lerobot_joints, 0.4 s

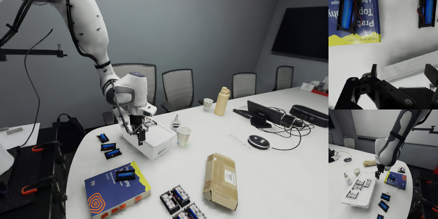R joints 3 32 -2 -128 4 162 -3, 537 15 149, 2 2 -100, 2 100 2, 88. Camera 293 -611 664, 47 76 -45, 87 -49 8
{"j1.pos": 3.1, "j2.pos": 32.4, "j3.pos": -1.9, "j4.pos": -127.9, "j5.pos": 4.2, "j6.pos": 162.3, "j7.pos": -2.5, "grip.pos": 100}

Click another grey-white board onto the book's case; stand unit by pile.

{"j1.pos": 8.9, "j2.pos": 31.9, "j3.pos": -2.2, "j4.pos": -120.6, "j5.pos": 0.8, "j6.pos": 153.3, "j7.pos": -0.7, "grip.pos": 100}
